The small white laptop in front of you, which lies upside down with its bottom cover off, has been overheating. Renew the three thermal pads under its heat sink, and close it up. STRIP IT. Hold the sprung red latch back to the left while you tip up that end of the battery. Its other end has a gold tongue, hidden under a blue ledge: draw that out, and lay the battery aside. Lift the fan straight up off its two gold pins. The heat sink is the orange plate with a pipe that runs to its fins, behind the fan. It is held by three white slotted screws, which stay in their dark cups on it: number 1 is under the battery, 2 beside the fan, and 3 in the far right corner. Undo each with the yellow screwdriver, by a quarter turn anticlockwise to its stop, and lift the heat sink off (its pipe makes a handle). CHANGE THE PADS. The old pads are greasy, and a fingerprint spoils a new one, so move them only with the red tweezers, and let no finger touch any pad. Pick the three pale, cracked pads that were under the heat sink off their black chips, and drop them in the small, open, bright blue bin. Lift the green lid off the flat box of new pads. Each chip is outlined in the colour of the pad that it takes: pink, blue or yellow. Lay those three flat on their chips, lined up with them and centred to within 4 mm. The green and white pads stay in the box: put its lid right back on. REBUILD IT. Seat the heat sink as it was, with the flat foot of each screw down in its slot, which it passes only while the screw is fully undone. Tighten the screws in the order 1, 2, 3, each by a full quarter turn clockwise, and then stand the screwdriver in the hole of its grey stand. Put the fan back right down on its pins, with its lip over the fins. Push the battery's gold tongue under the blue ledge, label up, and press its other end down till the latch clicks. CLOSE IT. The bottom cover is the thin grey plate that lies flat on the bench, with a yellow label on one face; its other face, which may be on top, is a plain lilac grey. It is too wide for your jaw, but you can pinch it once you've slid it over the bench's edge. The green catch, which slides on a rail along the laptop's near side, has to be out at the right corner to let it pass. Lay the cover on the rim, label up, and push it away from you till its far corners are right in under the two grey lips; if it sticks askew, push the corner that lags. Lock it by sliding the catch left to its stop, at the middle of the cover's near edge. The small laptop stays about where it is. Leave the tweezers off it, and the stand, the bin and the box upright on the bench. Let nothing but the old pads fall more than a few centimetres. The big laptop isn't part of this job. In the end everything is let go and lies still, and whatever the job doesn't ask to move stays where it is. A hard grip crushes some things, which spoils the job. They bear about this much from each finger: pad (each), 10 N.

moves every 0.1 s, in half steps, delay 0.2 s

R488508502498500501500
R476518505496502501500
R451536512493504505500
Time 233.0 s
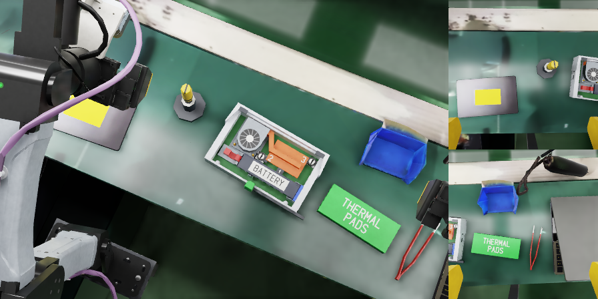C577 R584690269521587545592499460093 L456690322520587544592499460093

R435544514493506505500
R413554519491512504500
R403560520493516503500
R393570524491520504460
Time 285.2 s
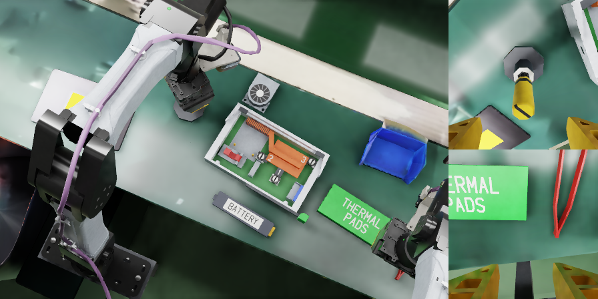C577 R573745256500600500586500449036 L481738330500600500548500412061

L501550504
L503550507
L505550509
L506542510
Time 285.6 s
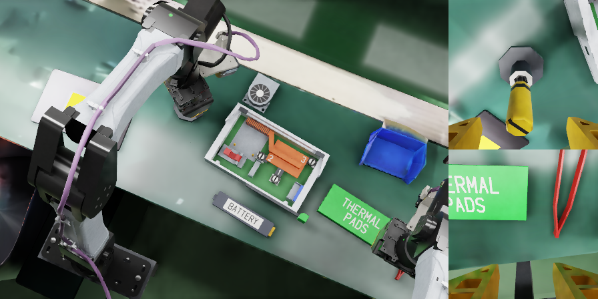C577 R573745256500600500586500449036 L480744329500600499548499412061

L505540509
L505530507
L501526504
L501524502495496504500
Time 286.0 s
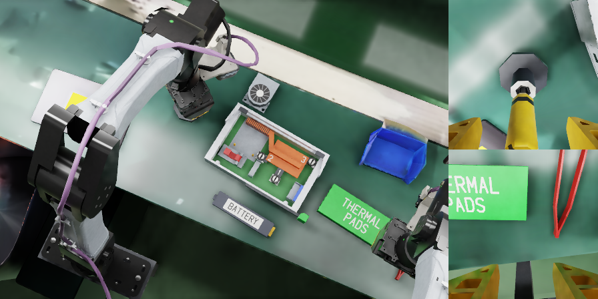C577 R573745256500600500586500449036 L481747330501600502548501412061

L500524500495496504500
L499524498495496504500
L499522498495496504500
L499520498495498504500
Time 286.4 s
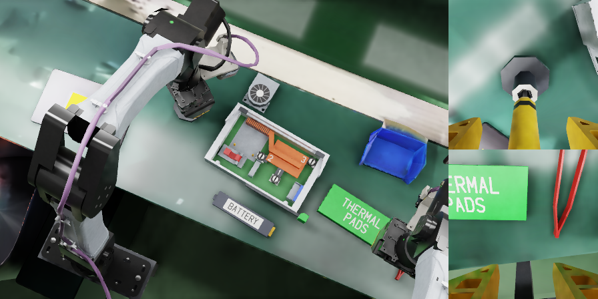C577 R573745256500600500586500449036 L481747331501600502548501412061

L499510498
hold
hold
hold
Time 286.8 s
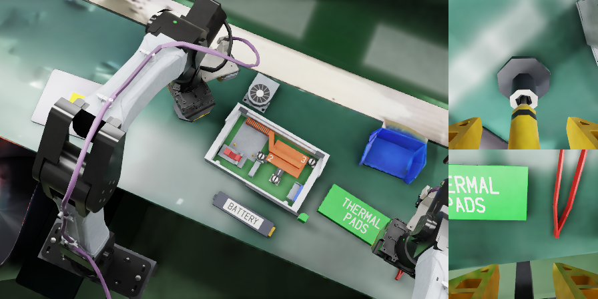C577 R573745256500600500586500449036 L481750330500600499548500412061

L498498501500498500460
L498498501500500500460
L498498501500500500467
L500498500500500500487
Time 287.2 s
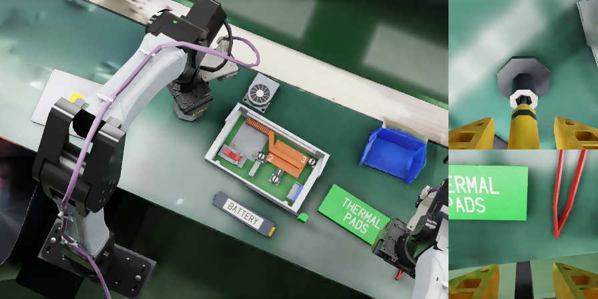C577 R573745256500600500586500449036 L481750330500600499549500413022

L500498500500500500490
L500498500500500500491
L500498500500500500491
hold
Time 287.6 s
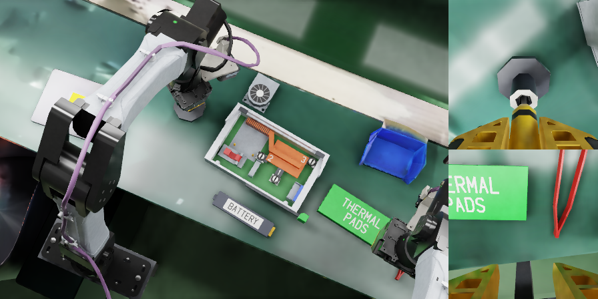C577 R573745256500600500586500449036 L481750330500600499549500413018

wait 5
L500490500
L499482498
L497474499498500501490
L497466497
L497460497
L495460493496500500490
L495452493
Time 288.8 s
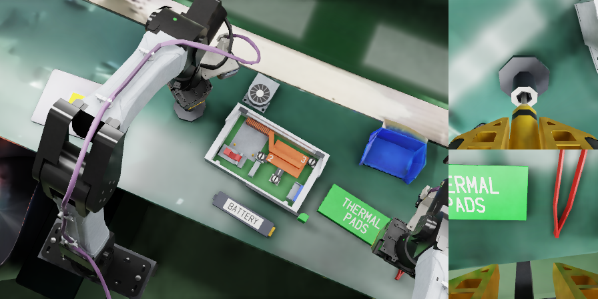C577 R573745256500600500586500449036 L481747331500600499549499413018

L496444495
L495440493
L495436491
L495442491
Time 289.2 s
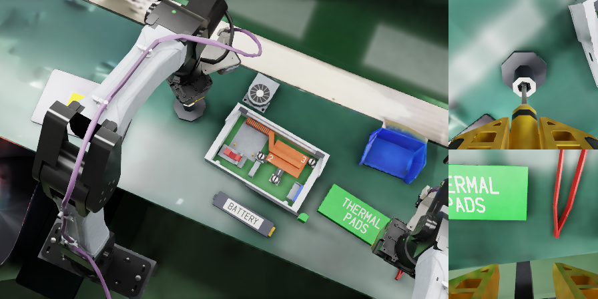C577 R573745256500600500586500449036 L481742331500600498549499413018

L494448490
L493462488
L493474488
L494480490
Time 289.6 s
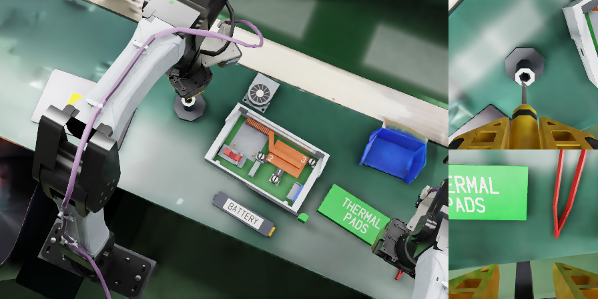C577 R573745256500600500586500449036 L481736331499600498549499413018

L495482493
L498482494
L498482494
L499482496
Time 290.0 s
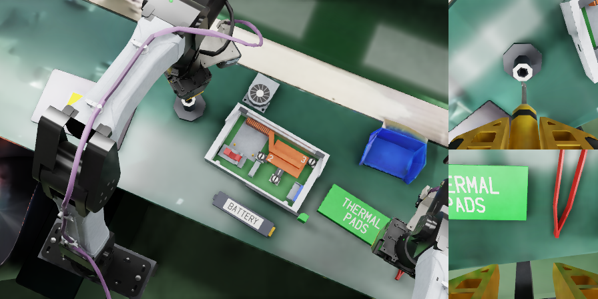C577 R573745256500600500586500449036 L481735330499600497549498413019

L499484498
L502486499
L502488499
L502494499
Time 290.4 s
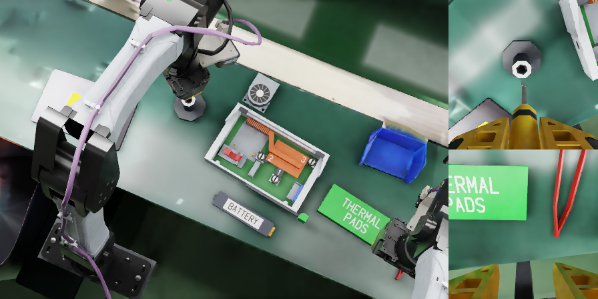C577 R573745256500600500586500449036 L480734330499600497550497413019

hold
hold
hold
L512502491
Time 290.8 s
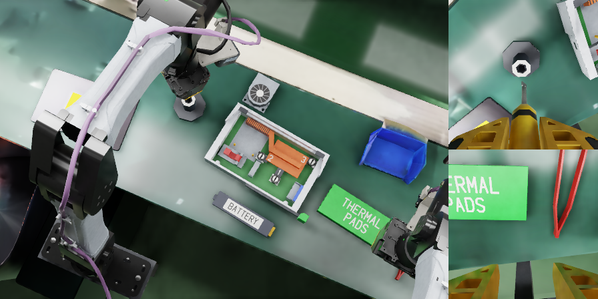C577 R573745256500600500586500449036 L481733330500600497550498413019

L523502481501504502490
L545500461500508500490
L566500442502512499490
L585502420500514500490
L594506410501514502490
L596508409501510502490
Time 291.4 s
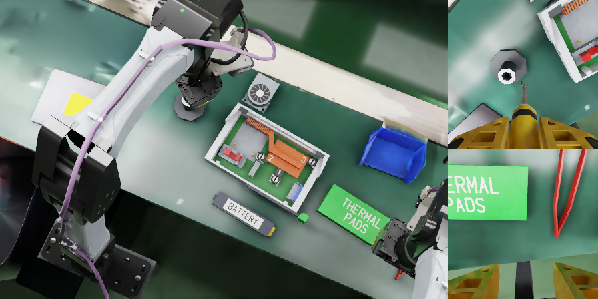C577 R573745256500600500586500449036 L488731325501600499543498410019

L593510413501508502490
L582510423501504502490
L578508431501504502490
L575508443501502502490
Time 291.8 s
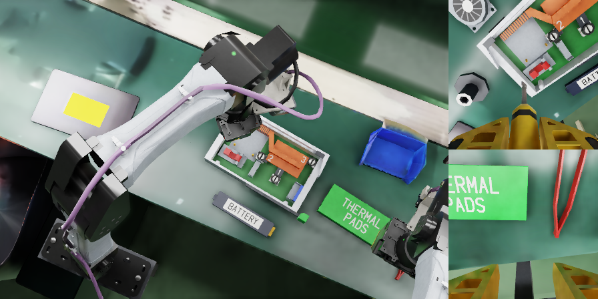C577 R573745256500600500586500449036 L506731307501600499530499405019

L570514449499502503490
L557534454498502507490
L549546460497500508490
L539556468497500508490
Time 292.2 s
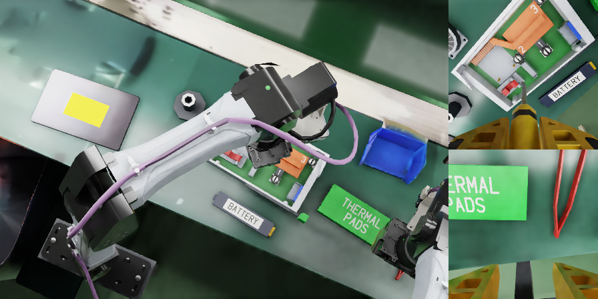C577 R573745256500600500586500449036 L517728298505600501525500403019

L537562479498498507490
L532570490
L526578494
L519584499
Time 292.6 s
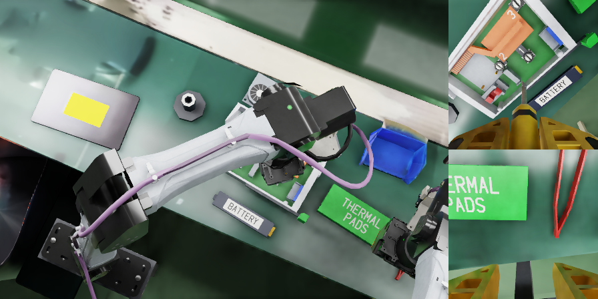C577 R573745256500600500586500449036 L521731293502600500523499403019

L515584501
L516574502
L516566502
L515554501
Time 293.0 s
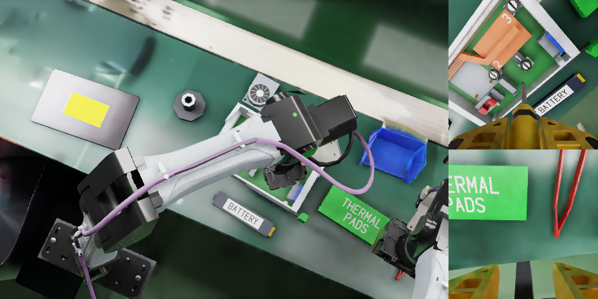C577 R573745256500600500586500449036 L522738293502600499523499403019

L513548499
L510546498
L507546497
L506546498
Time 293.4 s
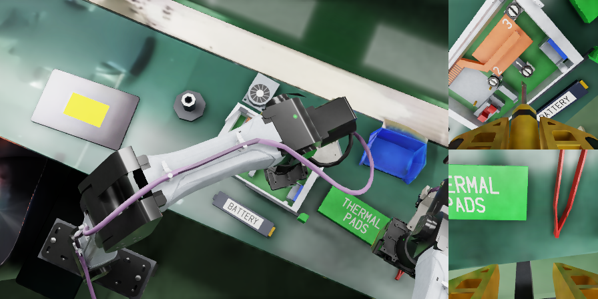C577 R573745256500600500586500449036 L523739293504600500523499403019

L504538499
L504522500
L503504503
hold
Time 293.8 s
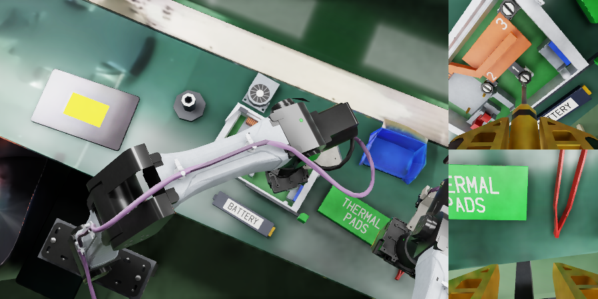C577 R573745256500600500586500449036 L523745293501600499524499403019

hold
L497498503
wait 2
L498500501
L497504499499502503490
L497506499
L499508496
L499508496
L499506496
L497506499
L497506499
L497506499
L497504499
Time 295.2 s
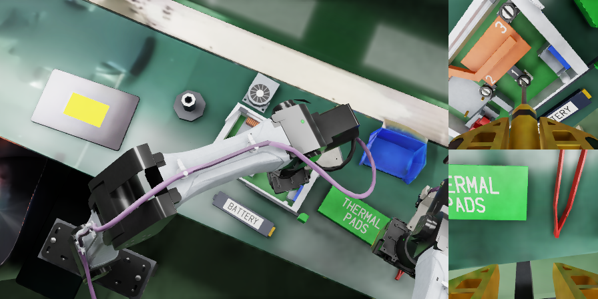C577 R573745256500600500586500449036 L524745292501600499525499403019

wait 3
L496502501
L495500504
L498500505
L498498505
